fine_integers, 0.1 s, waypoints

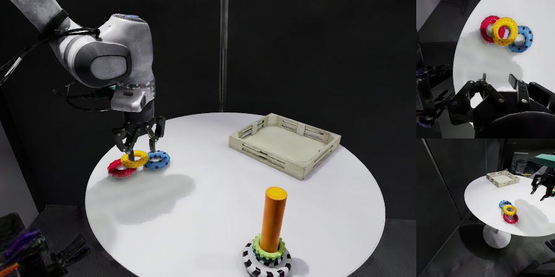R 495 98 133, 0 11 -99, 100 -6 0, 60. Camera 187 -481 528, 61 63 -48, 72 -69 -1
49495,9842,13311,-22285,-20988,-1221,6030

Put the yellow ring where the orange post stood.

50606,13555,11829,-22377,-21372,-950,6015
